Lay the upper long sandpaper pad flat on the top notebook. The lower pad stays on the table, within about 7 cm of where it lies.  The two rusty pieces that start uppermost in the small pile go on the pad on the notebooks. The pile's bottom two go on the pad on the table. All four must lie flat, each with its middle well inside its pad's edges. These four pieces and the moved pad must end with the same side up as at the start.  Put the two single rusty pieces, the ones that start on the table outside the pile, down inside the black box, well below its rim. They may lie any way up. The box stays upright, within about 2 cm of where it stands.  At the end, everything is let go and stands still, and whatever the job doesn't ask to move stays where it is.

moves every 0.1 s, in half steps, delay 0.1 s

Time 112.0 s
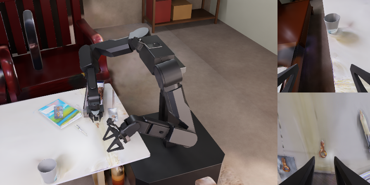C534 R439795602500600499402500482036e422709669 L463760515421553467471515595099e570770538

R509522499
R509520499
R509514497
R511508497
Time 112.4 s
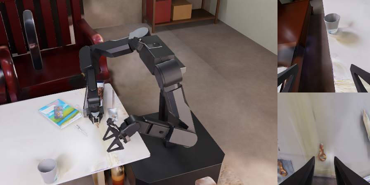C534 R439798602500600499402500482036e422711669 L463760515421553467471515595099e570770538

R509504497
R509504497
R509504497
R509504497
R509504497
R507504498
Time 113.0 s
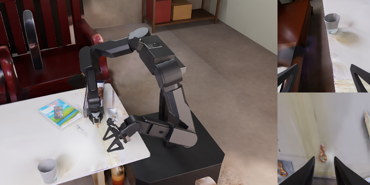C534 R440798602500600499402500481036e423711668 L463760515421553467471515595099e570770538

hold
hold
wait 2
R502506501500498500500
R502512501
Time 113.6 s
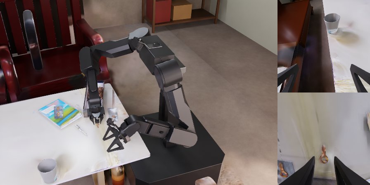C534 R441798601500600499402500480036e423712668 L463760515421553467471515595099e570770538

R502516501
R499518502
R497516501
R497512501
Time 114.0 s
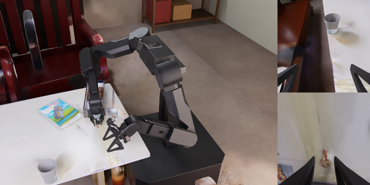C534 R441801601501600499402501480036e423713667 L463760515421553467471515595099e570770538

R497510501
R497510501
R497512501
R497510501
